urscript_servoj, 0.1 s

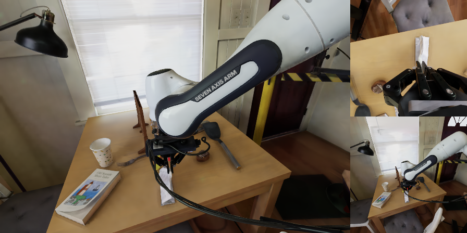R joints 12 41 -7 -88 7 128 59, 698 74 99, -2 2 -100, 83 56 -1, 9. Camera 469 435 536, 42 -78 -47, -89 -45 -6
servoj([0.2035, 0.7189, -0.1297, -1.5386, 0.1157, 2.2335, 1.0267])
rq_move(229)

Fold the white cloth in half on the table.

servoj([0.2128, 0.6895, -0.1372, -1.5674, 0.0917, 2.2504, 1.0080])
rq_move(254)
